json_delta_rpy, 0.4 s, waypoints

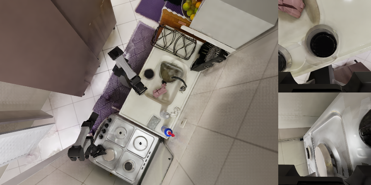R 252 -510 23, 80 -35 -48, -45 19 -87, 46. L 196 218 157, 5 -2 -100, -38 -92 0, 44. Camera 345 42 1466, -5 9 -99, 89 46 0

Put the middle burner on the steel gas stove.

{"right": {"position": {"x": -9.1, "y": 6.8, "z": -3.3}, "rotation": {"roll": 3.9, "pitch": 7.0, "yaw": 0.0}, "grip": 0.66}, "left": {"position": {"x": -0.2, "y": -0.1, "z": 0.0}, "rotation": {"roll": 0.0, "pitch": 0.1, "yaw": -0.1}}}
